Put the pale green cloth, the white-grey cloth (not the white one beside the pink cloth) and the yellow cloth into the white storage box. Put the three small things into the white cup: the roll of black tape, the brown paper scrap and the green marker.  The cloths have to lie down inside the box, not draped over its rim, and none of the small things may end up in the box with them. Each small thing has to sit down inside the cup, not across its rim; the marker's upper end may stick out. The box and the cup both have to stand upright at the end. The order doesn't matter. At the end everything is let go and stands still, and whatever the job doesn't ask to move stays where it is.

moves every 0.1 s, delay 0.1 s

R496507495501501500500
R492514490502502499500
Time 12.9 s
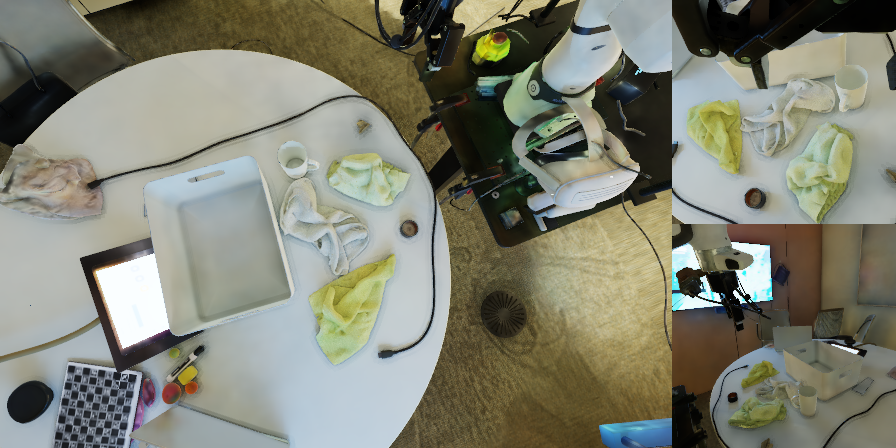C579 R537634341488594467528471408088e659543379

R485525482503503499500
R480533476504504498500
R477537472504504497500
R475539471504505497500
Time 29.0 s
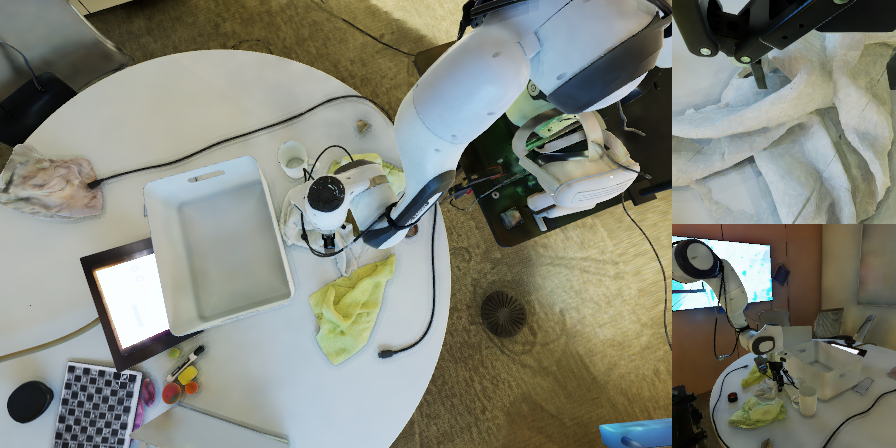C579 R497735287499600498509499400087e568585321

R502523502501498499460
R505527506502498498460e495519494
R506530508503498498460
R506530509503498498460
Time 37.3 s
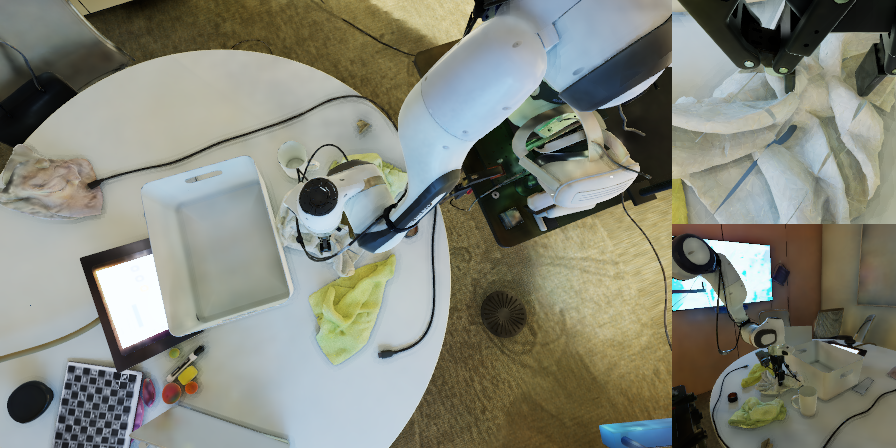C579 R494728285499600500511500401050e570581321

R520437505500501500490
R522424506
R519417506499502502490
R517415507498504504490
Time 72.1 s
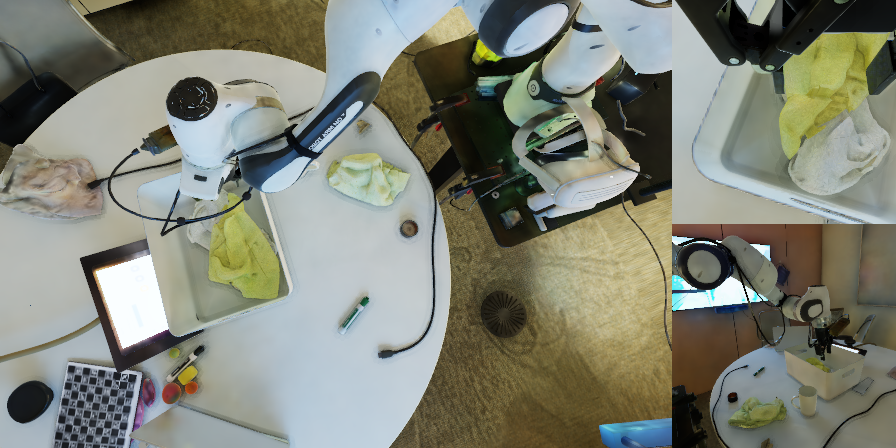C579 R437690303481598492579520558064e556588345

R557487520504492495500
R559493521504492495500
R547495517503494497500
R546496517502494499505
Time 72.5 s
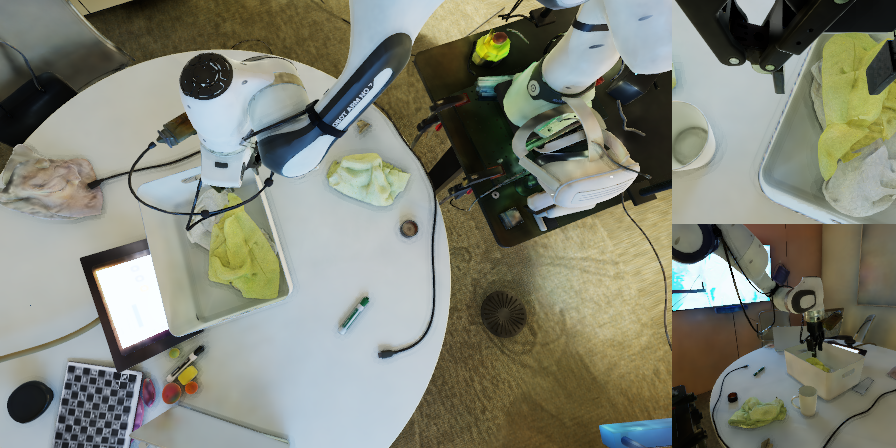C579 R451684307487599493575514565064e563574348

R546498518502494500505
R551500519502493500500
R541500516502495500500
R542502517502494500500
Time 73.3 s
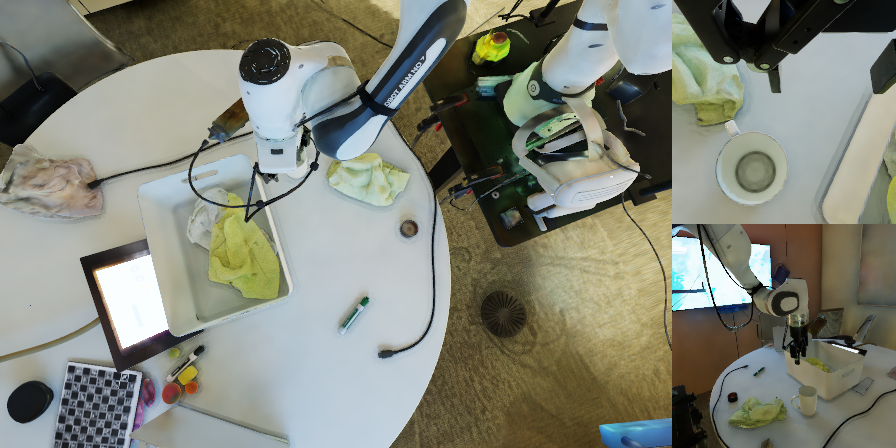C579 R475687315493600495567508574070e573560353

R539508516502493501505
R542511517502492500500
R534509515502494501500
R534510515502494501500
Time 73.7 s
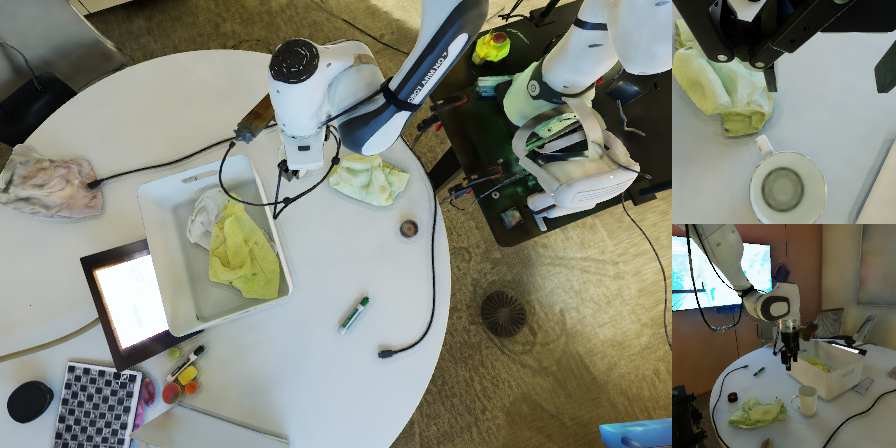C579 R486691318496600495562506578075e577556355

R535511515503493501500
R539513517503492501500
R531510514502493501500
R532511514502493501505
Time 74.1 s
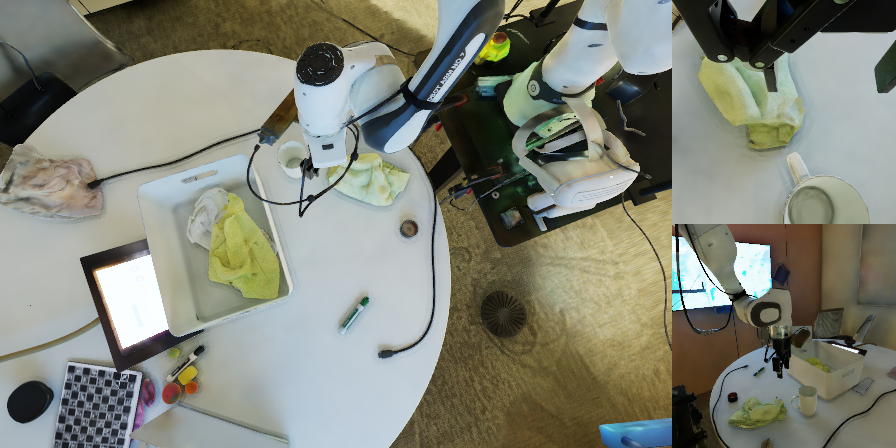C579 R497696322498600497558503582075e580554355

R532513515502492501505
R533515515502492501500
R532516514502493501500
R528515512502494501500
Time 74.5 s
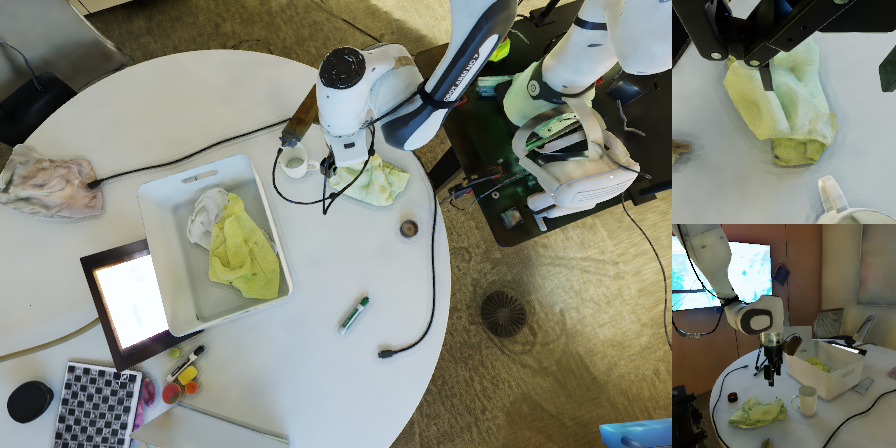C579 R507701325501600499552501585080e581552356

R522512510501495502500
R514508509501496502500
R510506508501496502500
R506505508501496502500
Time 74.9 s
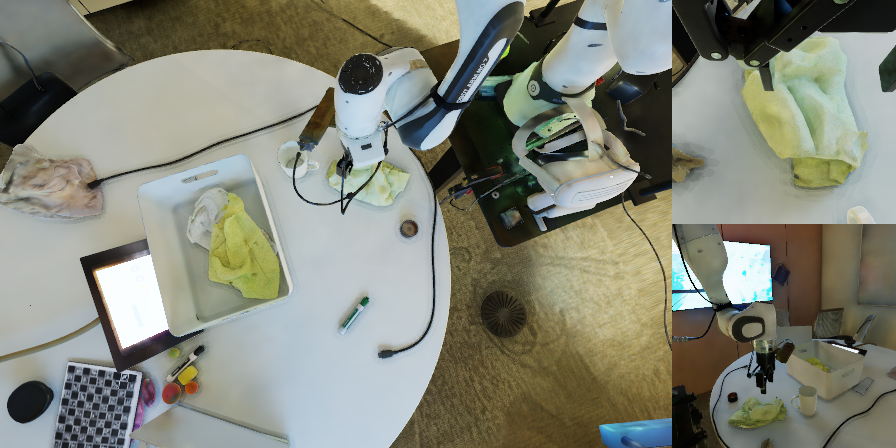C579 R515706327502600499549499587080e581552356

R504505507501497503500
R503505507501497503500
R503506507501497503500
R503506506501497502500
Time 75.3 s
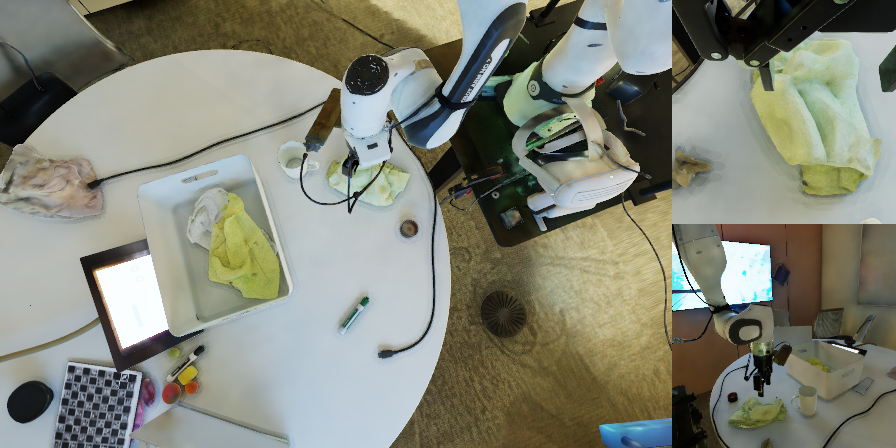C579 R518708328503600500546499589080e581552357

R502507505501498502500
R500506503500498502500
R498505502500498503500
R496504502500498503500
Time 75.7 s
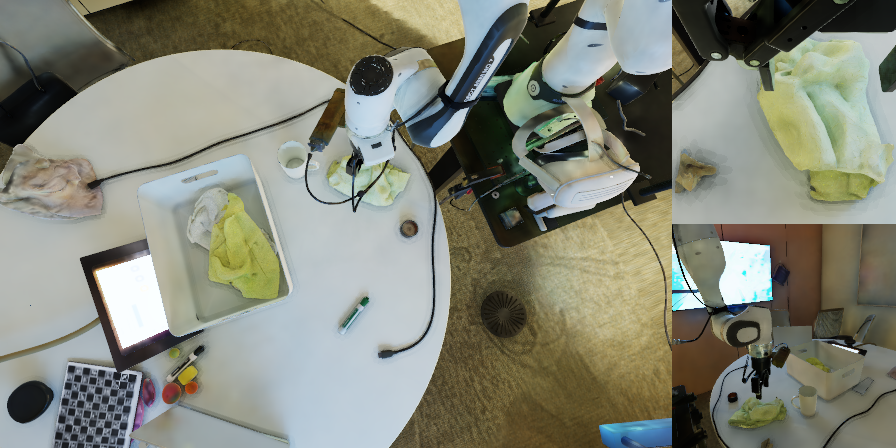C579 R520709329503600500545498589080e581552357

R495504502
R495503502
R494503501
R496503501
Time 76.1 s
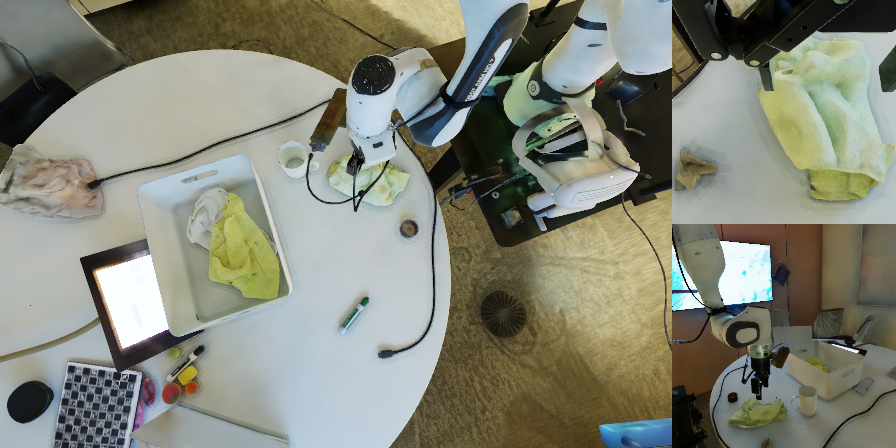C579 R520709330502600500544499590080e581552357

R497503500
R499502499
R499501498
R499500498
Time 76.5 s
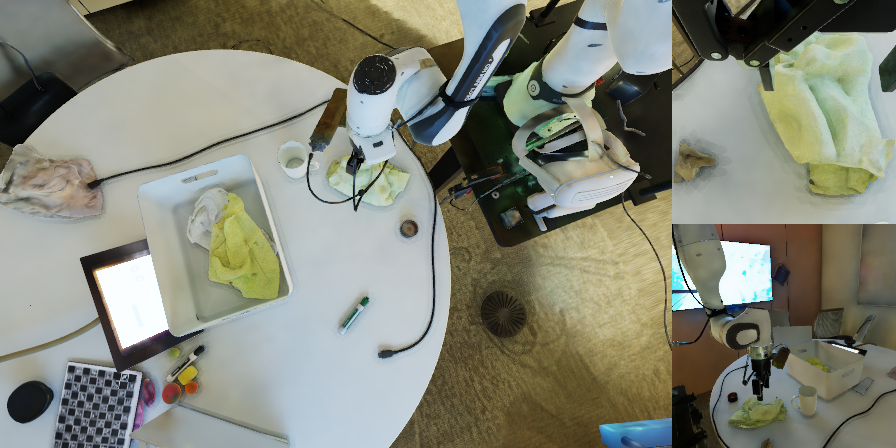C579 R519710330501600500543500590080e580553357

R499499498
hold
hold
hold
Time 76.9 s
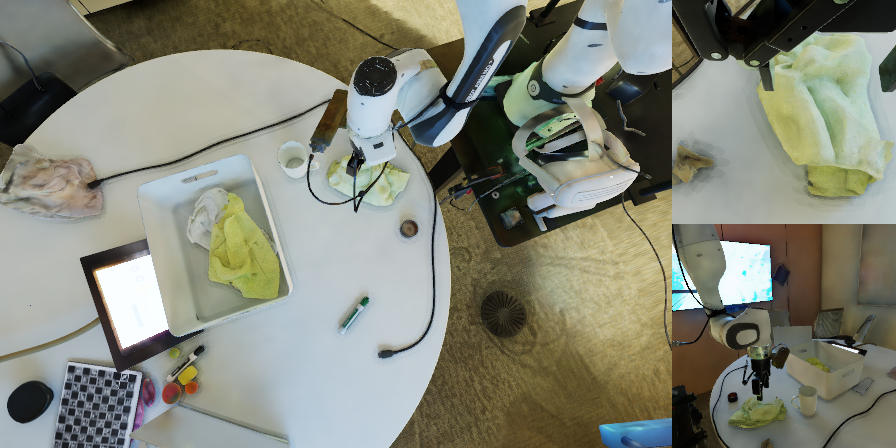C579 R519710330501600500543499590080e580553357

hold
hold
hold
hold
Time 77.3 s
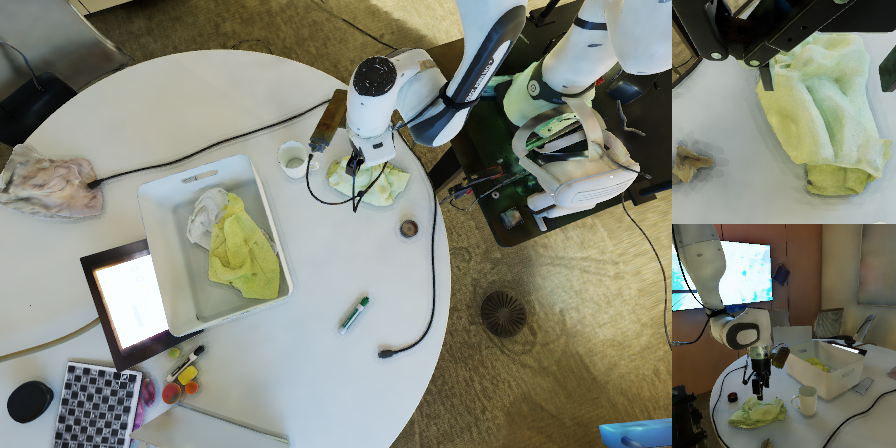C579 R519710330500600500544500590080e580553356

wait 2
R501511501
R501523501
R500537500
R499547498
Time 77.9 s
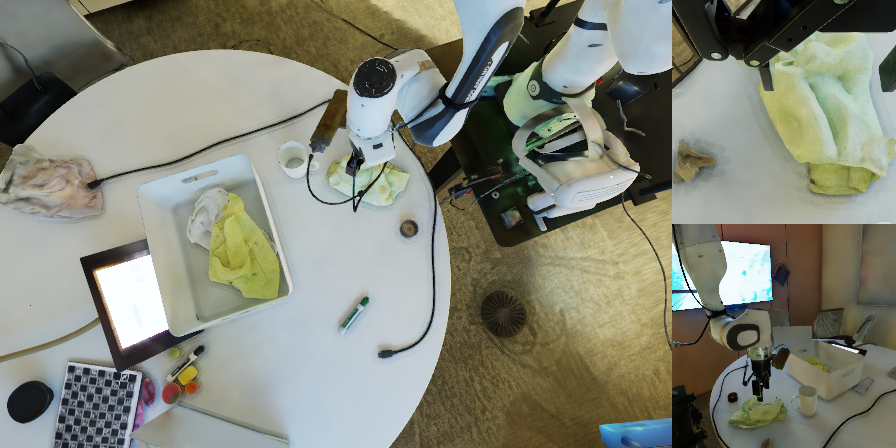C579 R519712330500600501544499590080e579554356

R498544497
R498542496
R496536497
R496531497
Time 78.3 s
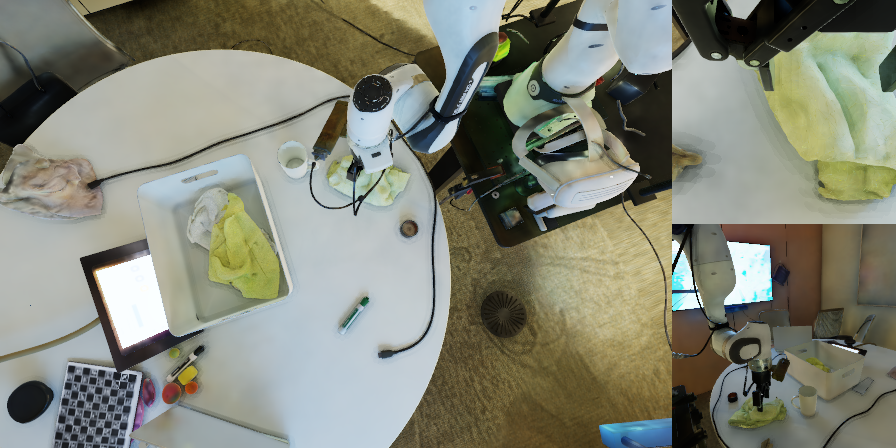C579 R520724330501600501544498590080e571562354

R496523497
R497519498
R498516498
R500515498
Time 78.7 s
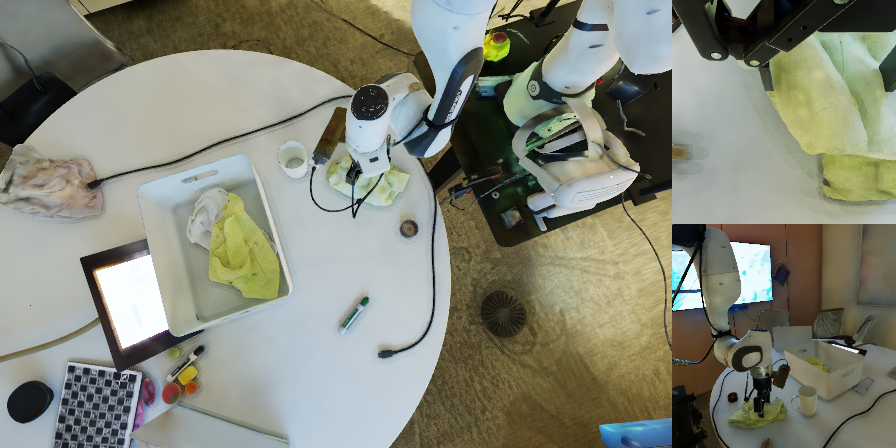C579 R520730331501600501544498590080e567566352

R501517497
R502518497
R504520498
R505522498
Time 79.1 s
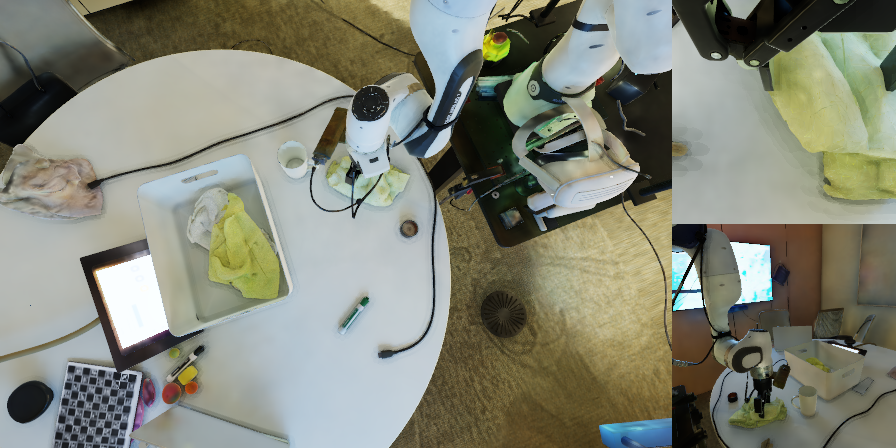C579 R519730331500600502544499590080e567567351

R506523498
R506522498
R506521498
R506520498
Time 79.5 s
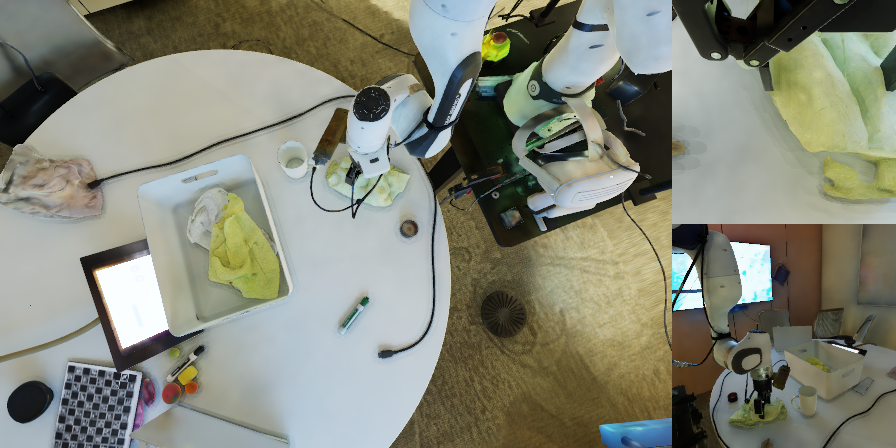C579 R519731331499600501544499590080e566568351

R506519498
R506518498499500498460
R507518498499501498460
R507518498499501498460
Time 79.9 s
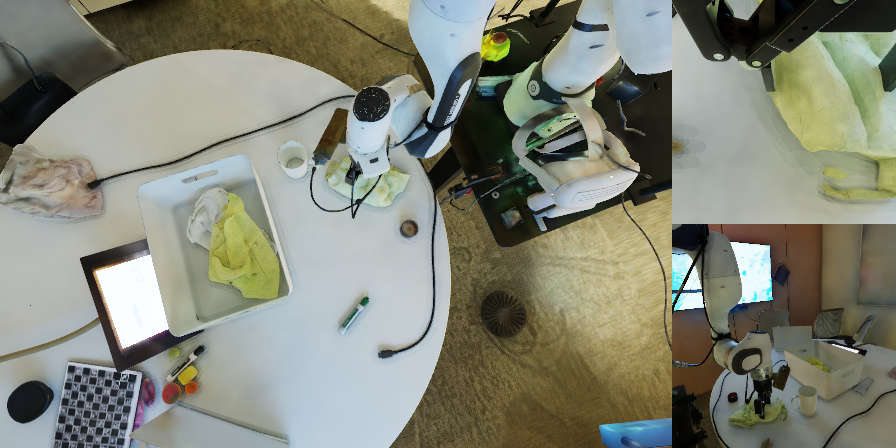C579 R518731331499600501544500590073e567568351

R513521500500501497460e490514498
R516525500500501496460
R519528502500501495460
R524529503500501494460e486518498
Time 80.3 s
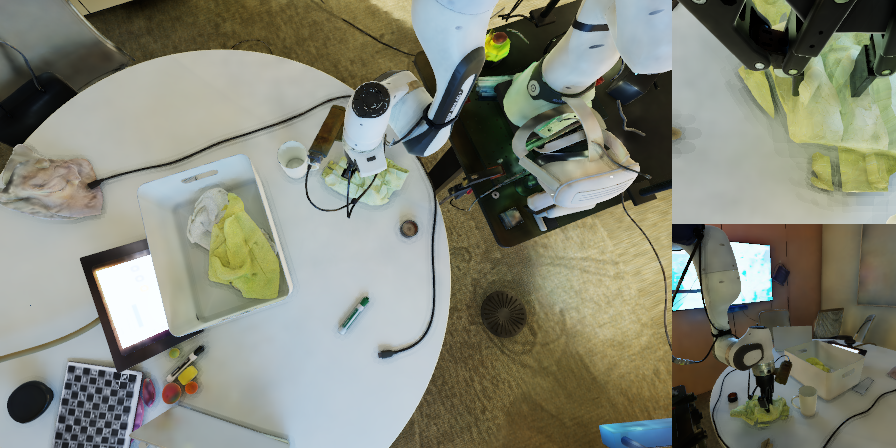C579 R515727330495600501544502590035e568566351

R524531503500500494468
R524530503500500494468
R524530503500500494468
R524530503500500494490
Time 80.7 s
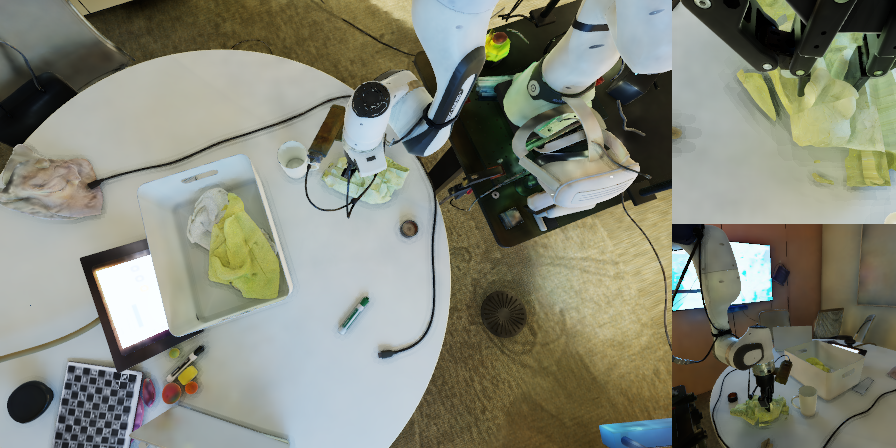C579 R515727330495600501544502590031e568565351

R524530503500500494490
R524530503500500494490
R524530503500500494490
R524530502500500494490
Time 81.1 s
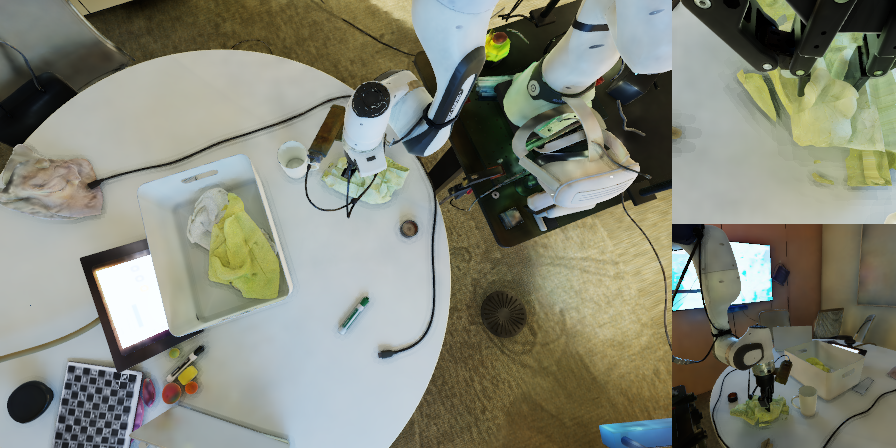C579 R515727330495600501544502590031e568565351

R524530503500500494490
R524530503500500494490
R524530503500500494490
R524530503500500494490
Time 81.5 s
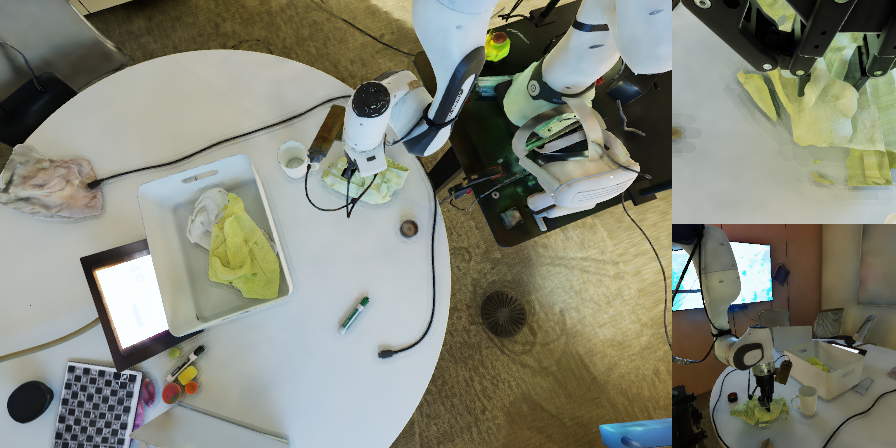C579 R515727330495600501544502590031e568565351

R524530502500500494490
R524530502500500494490
R524530502500500494490
R524530502500500494490
R524530502500500494490
R524530502500500494490
R524530502500500494490
R524530502500500494490
R524530502500500494490
R524530502500500494490
R524530502500500494490
R524530502500500494490
R524530502500500494490
R524530502500500494490
R524530502500500494490
R524530502500500494490
R524530502500500494490
R524530502500500494490
R524530502500500494490
R524530502500500494490
R524530502500500494490
R523530502500500494490
R523530502500500494490
R523530502500500494490
R523530502500500494490
R523530502500500494490
R523530502500500494490
R523530502500500494490
R523530502500500494490
R523530502500500494490
R523530502500500494490
R523530502500500494490
R523530502500500494490
R523524502500500494490
R523518502500500494490
R523512502500500494490
R523506502500500494490
R523501502500500494490
R523495502500500494490
R522488502500500494490
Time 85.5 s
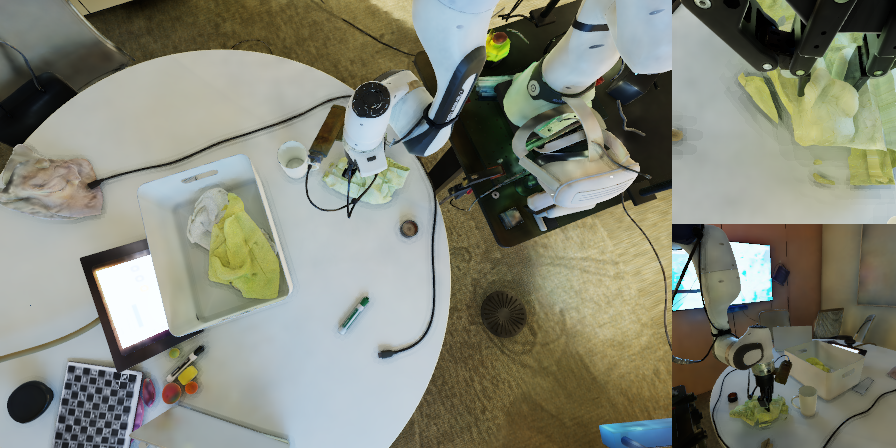C579 R515727330496600501544501590031e569565351

R520481503500500495490
R514462503500501496490
R509443503
R506424503498503499490
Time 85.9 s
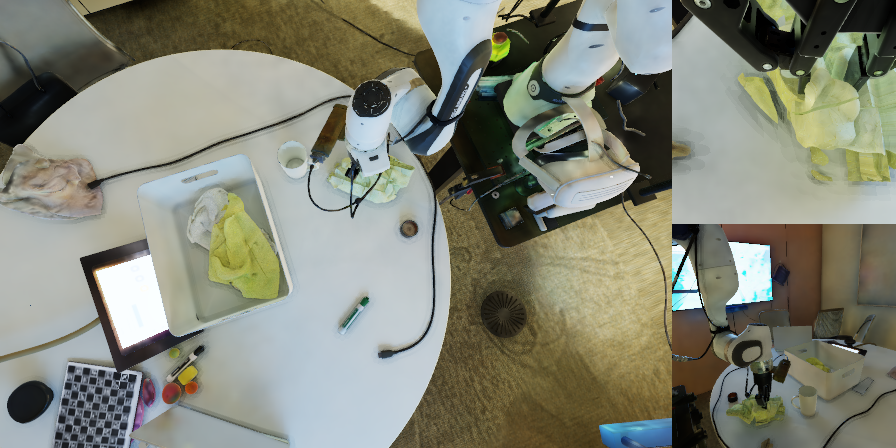C579 R518723329499600501545499589031e571562353

R505412504497506500490
R509431506498504500490
R512430508499505501490
R513430506498506501490
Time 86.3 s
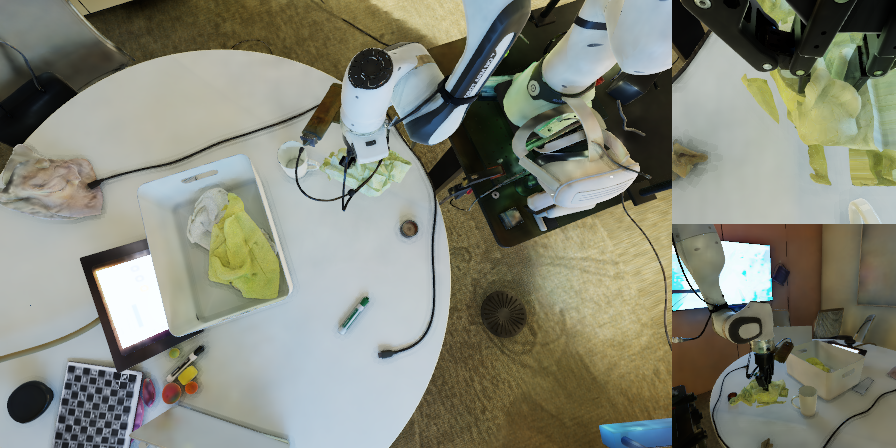C579 R514703329497600499550502586031e584550357

R509423503497508501490
R504416503497509502490
R496415500497510503490
R489417497497511503490
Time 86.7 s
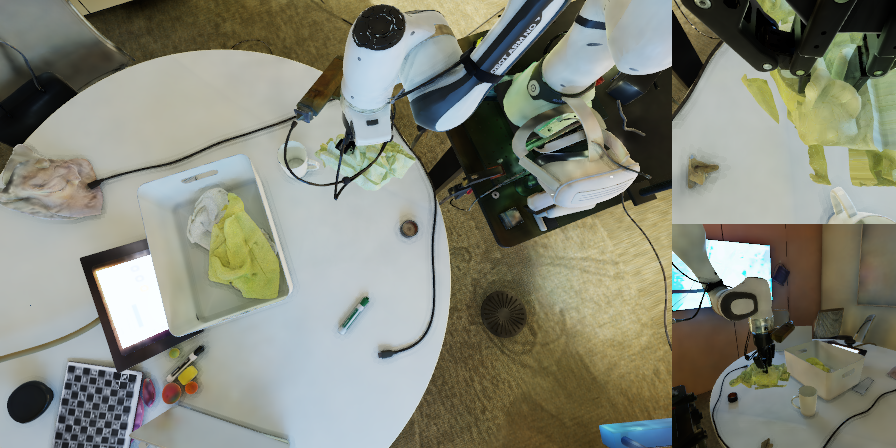C579 R513683328495600497559506581031e600542358

R475427490496512503490
R462436483495513503490
R458455479495513502490
R457471478494512501490
